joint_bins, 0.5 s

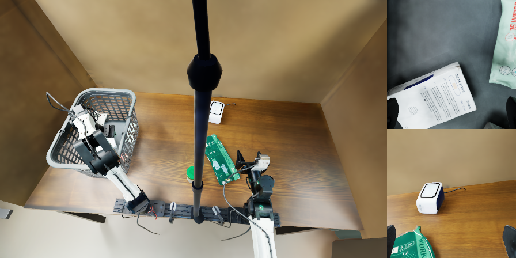R joints 1 2 0 -1 -6 11, 246 -229 190, 99 12 -5, 11 -98 -19, 102. L joints 43 112 90 -55 10 33, 330 514 114, 28 1 -96, 12 -99 2, 91. Camera -147 15 979, 54 3 -84, 8 -100 1

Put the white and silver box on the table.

128 128 128 128 128 128 255 130 129 130 120 125 131 229
